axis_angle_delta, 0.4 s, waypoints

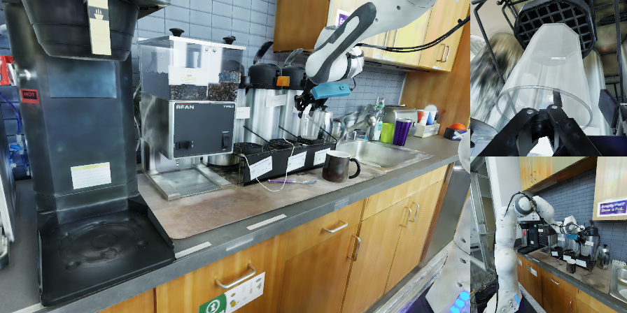R 648 -272 214, 43 -28 -86, 36 93 -13, 44. Camera -32 623 345, 75 -60 -29, -61 -79 6

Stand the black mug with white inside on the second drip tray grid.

position: -2.3 1.1 4.3; rotation: 0.39 -0.43 0.81 0.2; gripper: 4.3
